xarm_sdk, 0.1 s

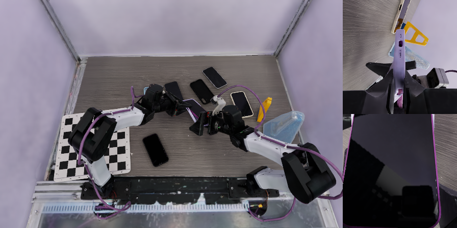R 258 -94 81, 56 66 -51, 42 -75 -52, 89. L 334 -45 127, 42 -78 -46, 41 -28 87, 11. Camera -162 16 953, 48 1 -87, -1 -100 -2
right.set_servo_cartesian([257.9, -94.2, 80.7, -134.3, -43.7, -6.1])
right.set_gripper_position(842)
left.set_servo_cartesian([334.5, -45.0, 127.2, 117.9, 11.7, 34.6])
left.set_gripper_position(104)

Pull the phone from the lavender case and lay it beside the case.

right.set_servo_cartesian([271.1, -96.3, 97.6, -132.5, -46.5, -9.3])
right.set_gripper_position(847)
left.set_servo_cartesian([333.9, -39.2, 104.9, 121.8, 11.7, 36.4])
left.set_gripper_position(0)
